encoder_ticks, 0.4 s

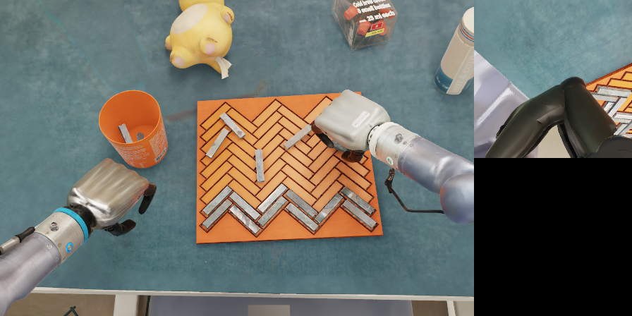R joints 54 -85 8 -88 -52 38 -46, 408 -102 53, -25 21 -95, 66 75 -1, 20, tips -30 98 105, -50 120 129, -52 80 88, -62 79 67, -76 79 55. L joints -18 -69 -9 -122 61 50 58, 265 219 87, -18 -29 -94, 86 -51 0, 16, tips 16 97 108, 39 118 131, 41 76 89, 54 80 72, 68 78 57. Camera -3 -3 862, 44 8 -90, 5 -100 -6
2667,1079,2136,1046,1457,2478,1526,20,-30,98,105,-50,120,129,-52,80,88,-62,79,67,-76,79,55,1849,1263,1942,658,2737,2621,2713,16,16,97,108,39,118,131,41,76,89,54,80,72,68,78,57

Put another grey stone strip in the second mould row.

2791,991,2154,1217,1561,2432,1502,18,-30,98,105,-50,120,129,-52,80,88,-62,79,67,-76,79,55,1849,1263,1942,658,2737,2621,2713,22,16,97,107,39,118,131,41,76,89,54,80,72,68,78,57
